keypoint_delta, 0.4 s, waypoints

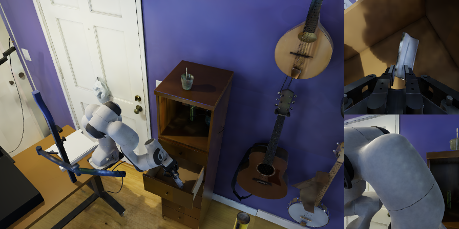R 17 1436 1070, 50 85 -15, -71 31 -63, 16. Camera 858, 0 64 77, 100 1 0

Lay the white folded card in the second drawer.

R502525504487506491504496500
